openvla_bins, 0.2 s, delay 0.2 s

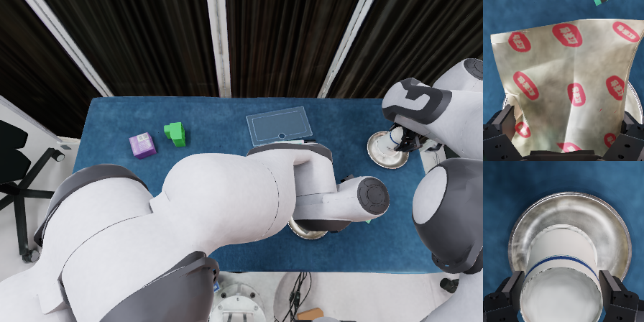R 490 -72 866, 0 35 94, 0 94 -35, 60. L 224 146 818, -6 25 97, 49 85 -19, 74. Camera 861, 0 -37 -93

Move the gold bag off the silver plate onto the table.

128 126 124 129 128 128 179 128 126 125 129 129 129 222
